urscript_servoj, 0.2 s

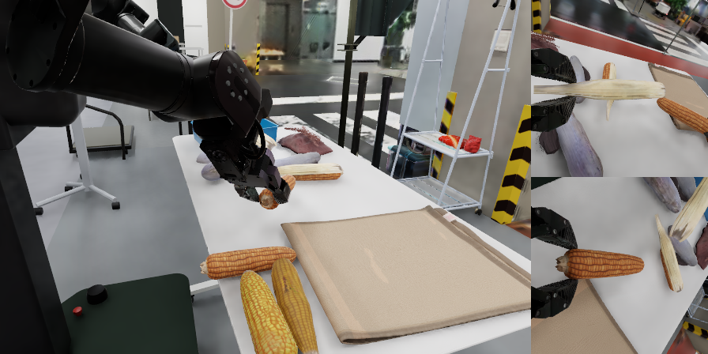R joints 0 -78 27 -123 -49 29 12, 384 -240 86, 41 48 -77, 80 -60 5, 43. L joints -52 81 -89 -147 12 38 8, 387 143 158, 67 -45 -59, -71 -16 -68, 19. Camera 189 -874 426, 26 88 -40, 96 -28 0
servoj([-0.0018, -1.3694, 0.4742, -2.1528, -0.8524, 0.5045, 0.2116]) # right
rq_move(138) # right
servoj([-0.9133, 1.4060, -1.5534, -2.5585, 0.2100, 0.6715, 0.1370]) # left
rq_move(204) # left

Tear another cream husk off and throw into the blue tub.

servoj([0.1971, -1.5143, 0.4657, -2.3369, -1.0192, 0.4382, -0.2523]) # right
rq_move(167) # right
servoj([-0.8734, 1.5689, -1.5373, -2.4823, 0.4193, 0.4560, 0.2420]) # left
rq_move(214) # left
